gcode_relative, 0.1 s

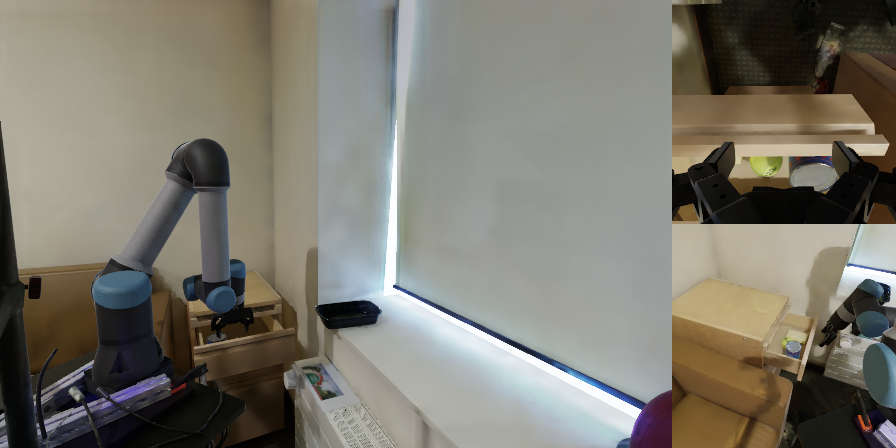R 403 53 -25, 20 27 -94, -80 60 0, 85. Camera -458 -813 531, 88 45 -13, 46 -89 1

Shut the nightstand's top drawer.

G91 G1 X0.1 Y-0.1 Z-6.1 A0.0 B0.0 C0.0 S85.0
